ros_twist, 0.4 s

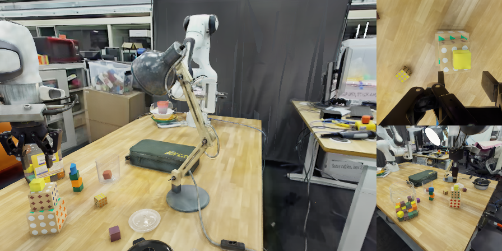R 415 134 192, -1 -1 -100, -63 78 0, 52. Camera 145 -471 479, 83 46 -31, 49 -87 2

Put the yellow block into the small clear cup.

twist: {linear: {x: -0.008, y: -0.002, z: -0.017}, angular: {x: -0.01, y: -0.01, z: 0.03}}
gripper: {position: 0.052}
